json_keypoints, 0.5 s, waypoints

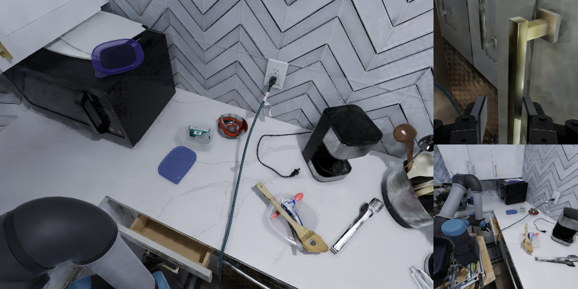R 195 273 -146, 53 -35 -77, 82 0 57, 28. Camera 157 12 827, 53 24 -81, 41 -91 0
{"arm": {"points": [131.7, 314.4, -53.5, 175.6, 272.5, -159.8, 215.3, 272.7, -132.5]}}

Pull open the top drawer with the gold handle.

{"arm": {"points": [102.6, 314.7, -46.8, 139.1, 273.2, -156.0, 180.5, 273.3, -131.6]}}
